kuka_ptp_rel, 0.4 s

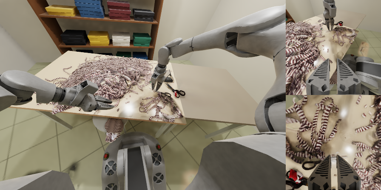R joints 55 -38 -134 -83 12 9 57, 544 -222 31, 1 0 -100, 69 72 1, 23. L joints 72 66 -20 -146 -42 60 -43, 359 123 124, 26 -59 -77, -91 -40 0, 29. Base. Head -10 51. Camera 47 13 592, 61 -16 -77, -15 -98 9

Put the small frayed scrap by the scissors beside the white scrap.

R: PTP_REL {A1 -0.56, A2 0.24, A3 0.00, A4 0.50, A5 0.00, A6 0.00, A7 -0.17}
R: GRIP(23.3)
L: GRIP(29.9)
